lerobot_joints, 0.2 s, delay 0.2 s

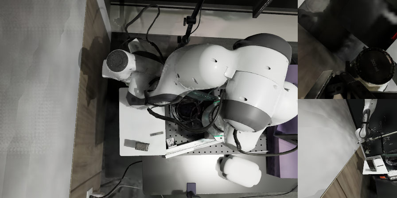R joints -9 1 -13 -151 -12 148 -53, 371 -165 124, -11 -7 -99, -65 76 2, 63. Camera 307 88 1312, 0 -13 -99, -100 -2 0
{"j1.pos": -9.1, "j2.pos": 0.9, "j3.pos": -13.2, "j4.pos": -151.3, "j5.pos": -12.2, "j6.pos": 147.7, "j7.pos": -52.6, "grip.pos": 71}

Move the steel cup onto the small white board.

{"j1.pos": -8.8, "j2.pos": -0.6, "j3.pos": -14.9, "j4.pos": -151.4, "j5.pos": 30.6, "j6.pos": 146.1, "j7.pos": -112.0, "grip.pos": 25}
